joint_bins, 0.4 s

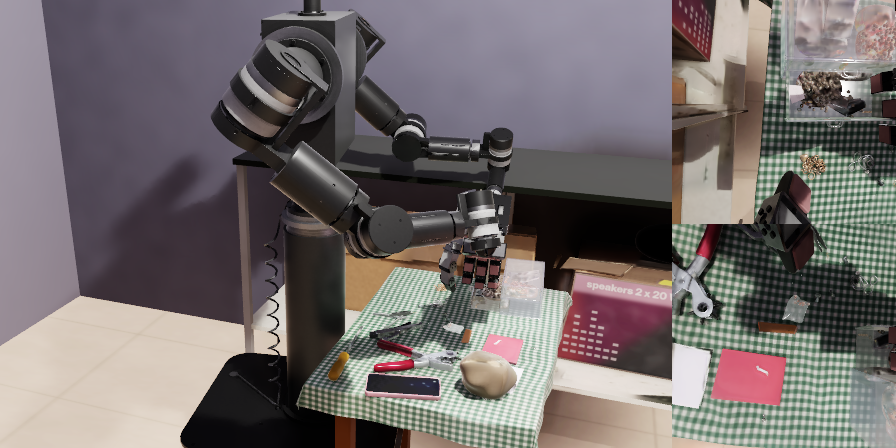R joints 140 -97 -129 -43 -92 -61 107, 449 -19 115, -77 39 -51, 64 46 -61, 116, tips -36 85 168, 61 209 226, 51 236 201, 48 250 166. L joints 43 81 101 43 100 94 90, 468 255 117, -82 -25 -51, -55 57 61, 116, tips -32 -93 162, 46 -217 212, 46 -239 182, 30 -254 151. Torso joints 11. Base. Camera 453 -1822 945, -17 92 -34, 98 19 0

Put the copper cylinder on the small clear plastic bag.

127 129 128 124 127 128 130 254 128 128 128 128 128 128 128 128 128 128 128 128 129 128 128 130 128 128 127 244 128 128 128 128 128 128 128 127 129 128 128 128 128 128 128 128
